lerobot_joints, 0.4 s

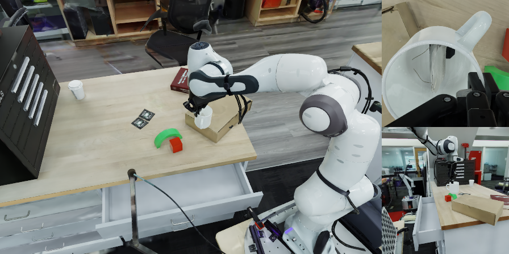R joints -8 13 33 -104 -6 115 22, 563 243 213, -2 2 -100, -9 100 2, 6. Camera -189 577 1057, 61 -25 -75, -38 -93 0
{"j1.pos": -8.0, "j2.pos": 12.8, "j3.pos": 33.3, "j4.pos": -103.9, "j5.pos": -5.8, "j6.pos": 115.1, "j7.pos": 22.3, "grip.pos": 6}

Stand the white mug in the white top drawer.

{"j1.pos": -3.0, "j2.pos": -0.4, "j3.pos": 37.6, "j4.pos": -120.0, "j5.pos": 0.5, "j6.pos": 120.6, "j7.pos": 35.4, "grip.pos": 0}
